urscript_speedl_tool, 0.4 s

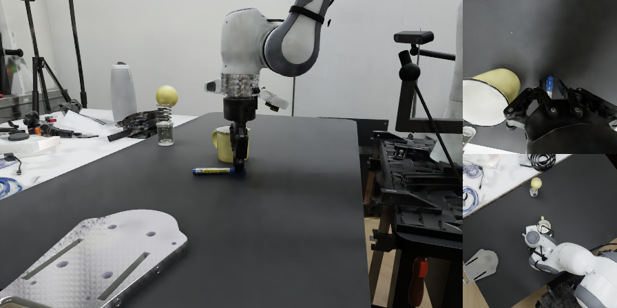R 17 260 749, 0 100 0, 7 0 -100, 44. Camera 283, 0 29 96, 100 0 0

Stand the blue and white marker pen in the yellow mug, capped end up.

speedl(in_tool([-0.005, -0.006, 0.014, 0.00, -0.01, 0.00]), a=5)
rq_move(254)
